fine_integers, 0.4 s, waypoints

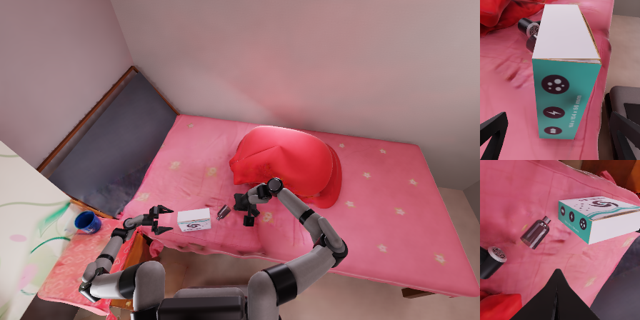R 414 -84 269, 6 47 -88, -14 88 46, 0. L 426 248 125, 11 -94 -32, -99 -12 0, 89. Camera -41 -69 1214, 62 -3 -79, -3 -100 2
41442,-8426,26892,-1789,29520,7395,0,42590,24767,12539,15411,-13725,11092,8874

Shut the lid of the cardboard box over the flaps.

41459,-8421,26869,-1787,29527,7385,0,42665,25559,13513,15374,-13662,11207,9000
